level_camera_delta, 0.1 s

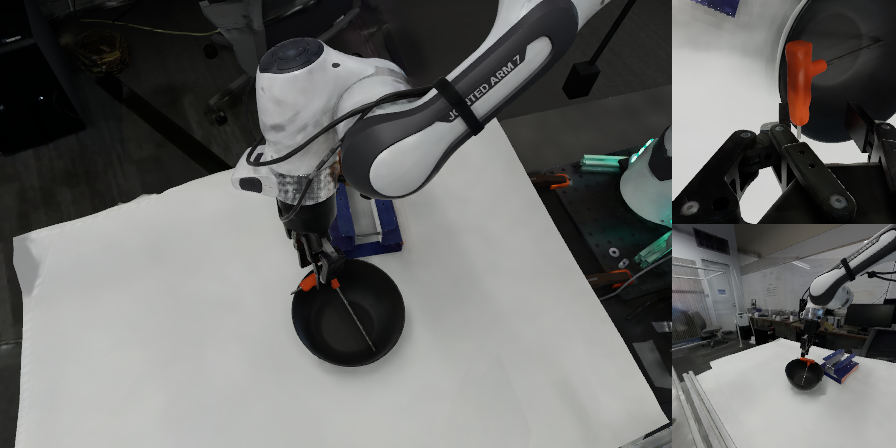R -31 727 356, 4 97 -25, 53 -24 -82, 49. Camera 840, 0 86 52, 100 0 0

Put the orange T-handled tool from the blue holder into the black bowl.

R500445508500501501539
